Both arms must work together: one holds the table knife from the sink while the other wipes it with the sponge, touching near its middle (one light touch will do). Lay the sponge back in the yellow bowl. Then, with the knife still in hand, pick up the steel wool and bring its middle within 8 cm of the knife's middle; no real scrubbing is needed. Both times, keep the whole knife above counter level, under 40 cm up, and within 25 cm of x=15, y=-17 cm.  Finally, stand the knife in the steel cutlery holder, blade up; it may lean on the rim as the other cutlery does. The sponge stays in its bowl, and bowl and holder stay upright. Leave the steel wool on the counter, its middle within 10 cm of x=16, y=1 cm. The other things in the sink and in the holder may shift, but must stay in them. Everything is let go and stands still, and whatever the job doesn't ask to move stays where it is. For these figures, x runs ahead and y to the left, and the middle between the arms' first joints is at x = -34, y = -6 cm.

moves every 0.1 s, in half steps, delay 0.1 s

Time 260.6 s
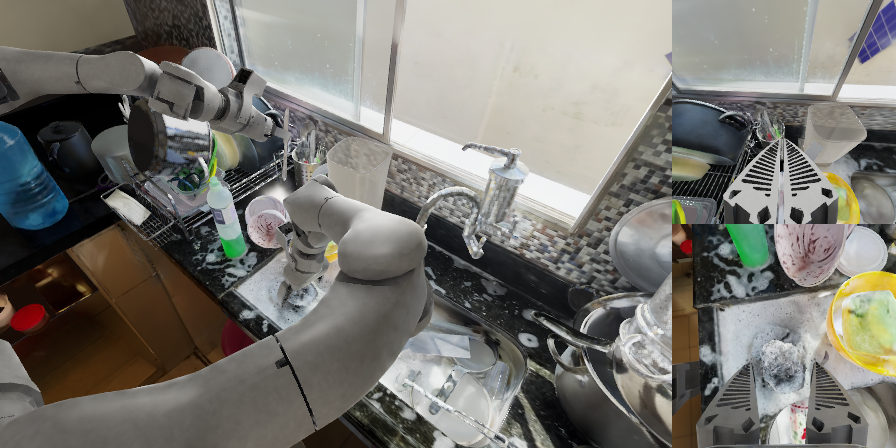C545 R476698387483597519577501564105e516583299 L468628460543565563583499445002e349556400

R511402483510500509500 L533496588502480499500
R527404464518504515500 L538488597504480499500
R534410453524506519500e566490351 L538490595502480499500
R534428455523506517500e549504356 L537496593502480499500
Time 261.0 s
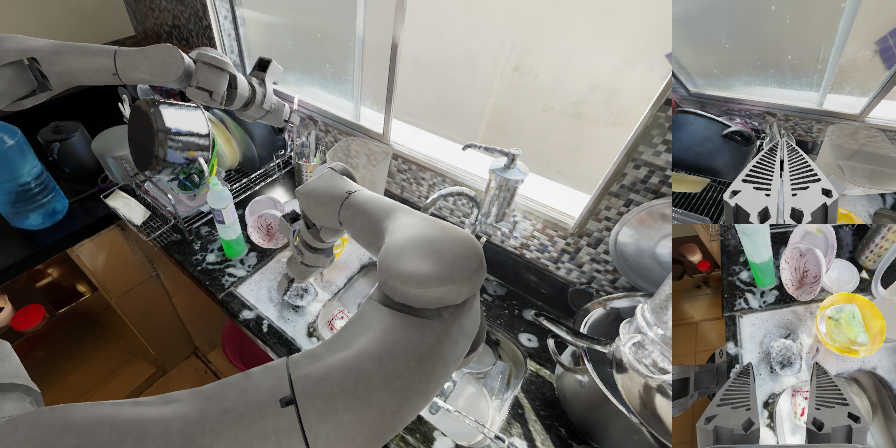C545 R479681380475593529578501563105e524577286 L473628479533564569591499458002e364554402

R530446461518504515500 L541498592502480499500
R516468479510502509500 L534530568500486500500e592498495
R509486495 L528560545498490501500e579510494
R501494502 L518576519497496499500
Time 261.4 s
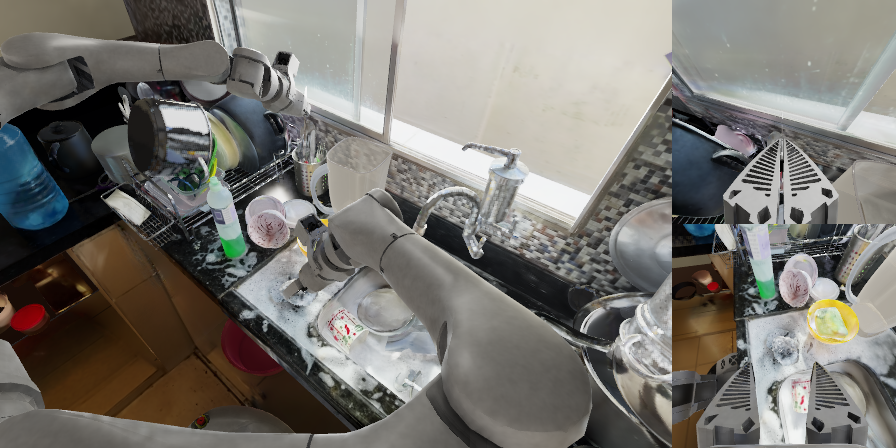C545 R483674375470588536579502561105e529577269 L478634495524564573595499469002e379555403

R499496503 L509594496496500500500
R499496503 L499610485
L499606485497500503500
L499592485
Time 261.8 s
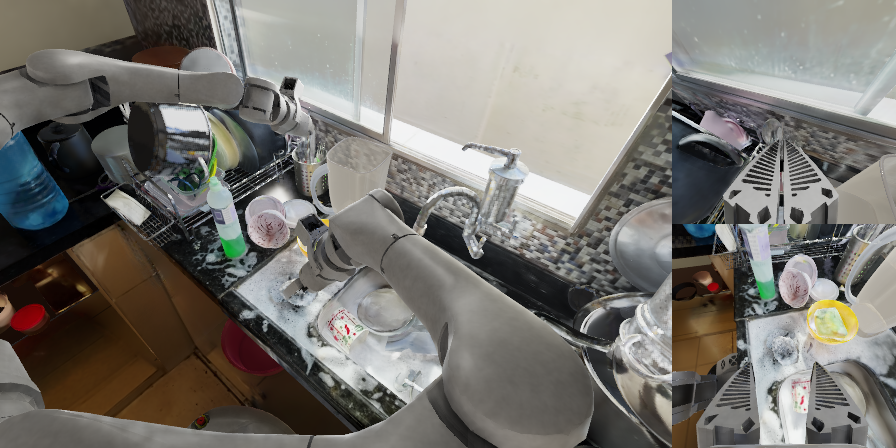C545 R483674375470588536579502562105e529577269 L479652494523566571595499470002e384562403

L500574489496502501500
L502542493
L503514497
L504500499
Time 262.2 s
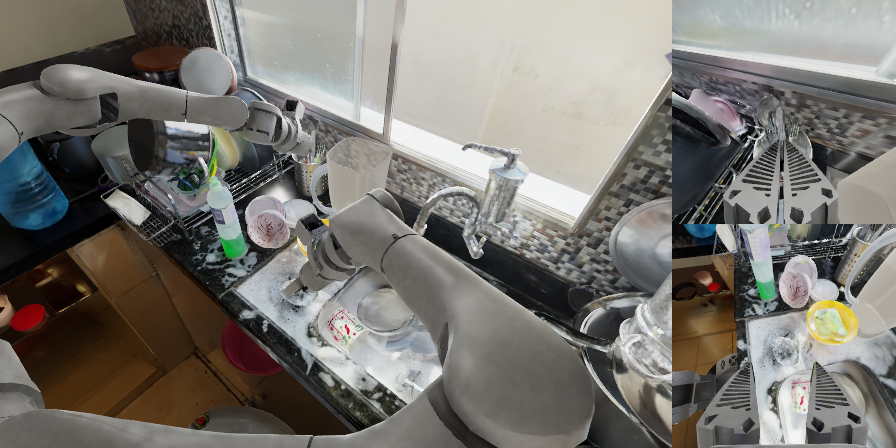C545 R483674375470588536579502562105e529577269 L478662492523568570595499470002e386567403

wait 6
L501506497
L501510497
L501512497
L499512498
L498512501
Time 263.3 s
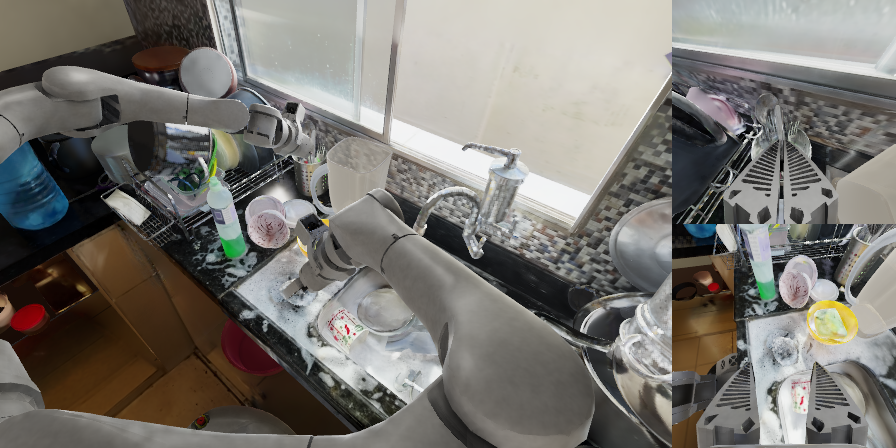C545 R483674375470588536579502562105e529577269 L479663492524567570595499469002e387567403

L498512501e514492497
L498512501e514490497
L505498502
L503504501
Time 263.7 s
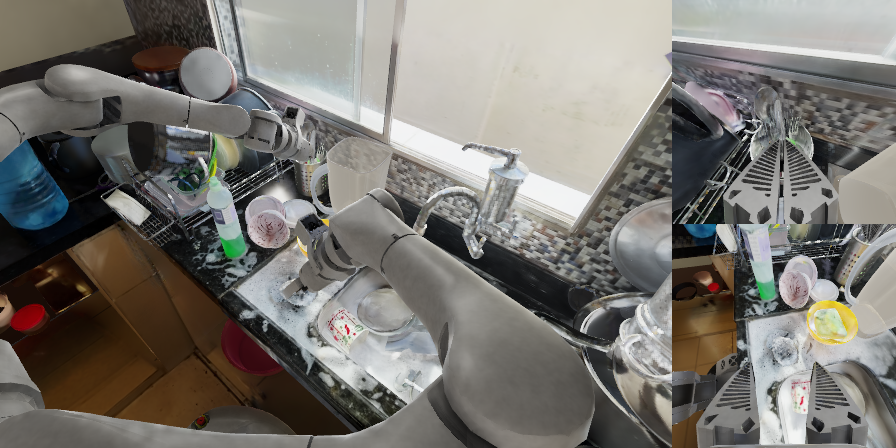C545 R483674375470588536579502562105e529577269 L479666492524567570595499469002e388567403

L498510501
L497514499
L497514499
L500500500
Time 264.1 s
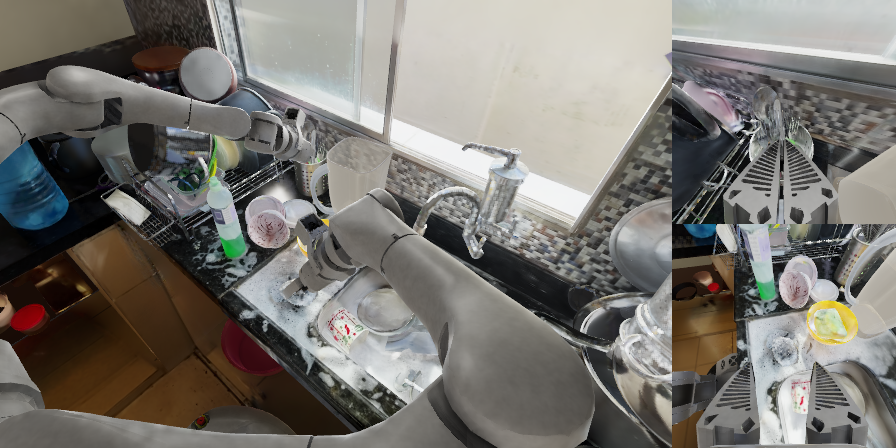C545 R483674375470588536579502562105e529577269 L479667492524567570595498469002e389568403

L500500500500500500500
hold
hold
hold
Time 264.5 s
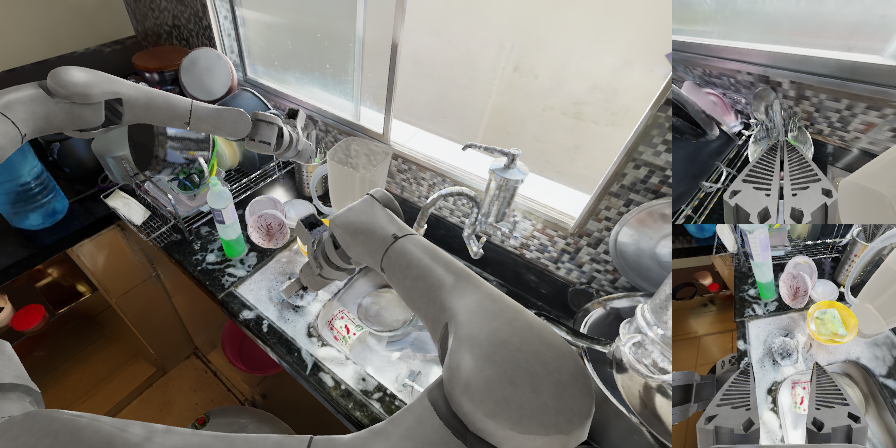C545 R483674375470588536579502562105e529577269 L479667492524567570595498469002e389568403

hold
L498502501500500500524
L498502501500500500524
L498500501500500500515
